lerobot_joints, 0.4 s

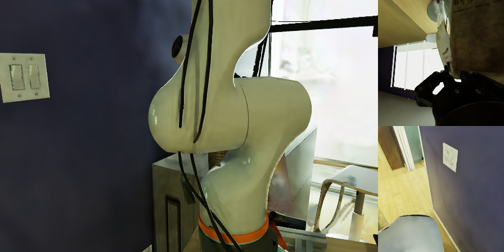R joints -54 0 -18 -130 -91 135 122, 77 -636 357, -51 -75 -42, 83 -56 0, 31. Camera -85 423 460, 34 -91 -23, -94 -35 0
{"j1.pos": -54.0, "j2.pos": 0.5, "j3.pos": -17.7, "j4.pos": -129.6, "j5.pos": -91.1, "j6.pos": 135.3, "j7.pos": 121.7, "grip.pos": 34}

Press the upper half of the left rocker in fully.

{"j1.pos": -53.9, "j2.pos": 0.2, "j3.pos": -17.6, "j4.pos": -129.2, "j5.pos": -90.9, "j6.pos": 134.8, "j7.pos": 121.0, "grip.pos": 34}
